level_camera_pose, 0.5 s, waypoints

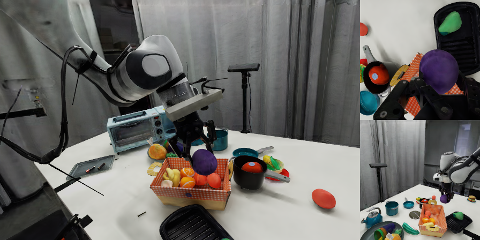R 22 265 419, 23 96 -17, -92 16 -36, 59. Camera 471, -5 31 95, 99 15 0
R506566355523596483408516464059

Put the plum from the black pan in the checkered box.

R511587369529593476412516455019
